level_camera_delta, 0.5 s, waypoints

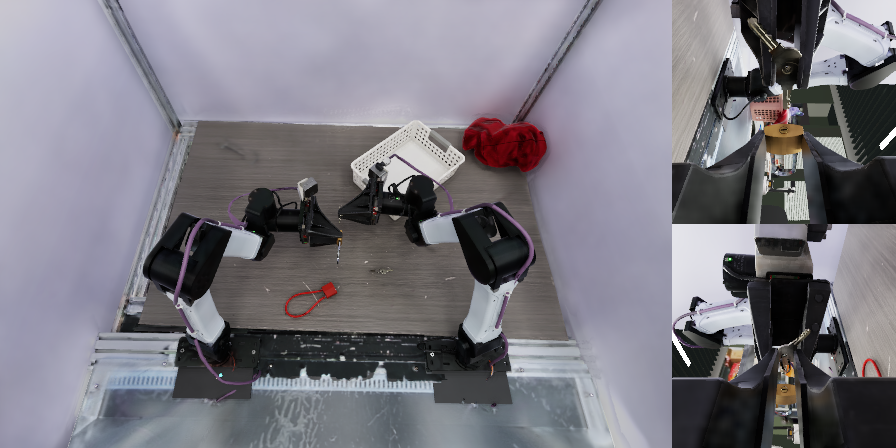R 24 758 446, -99 -1 11, -1 100 5, 14. L 8 759 381, 100 1 -3, 1 -100 2, 30. Camera 933, 1 88 48, 100 -1 0

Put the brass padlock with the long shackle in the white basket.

R501501496500498500486 L499501503500498500470
